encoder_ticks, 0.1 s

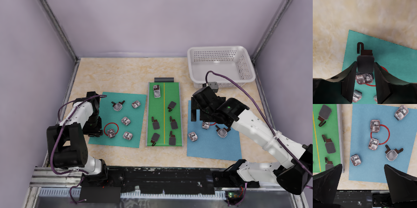R joints 43 70 66 -56 25 35, 238 -162 184, 59 -1 -80, 0 -100 1, 87. L joints 7 85 51 -60 -21 -95, 216 357 44, -11 35 -93, 98 19 -5, 33. Camera -157 25 954, 51 3 -86, 1 -100 -3
2534,2849,2800,1407,2336,2451,87,2126,3019,2627,1369,1809,969,33

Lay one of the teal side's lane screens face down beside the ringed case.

2534,2849,2800,1407,2336,2451,87,2129,3013,2583,1441,1796,958,18
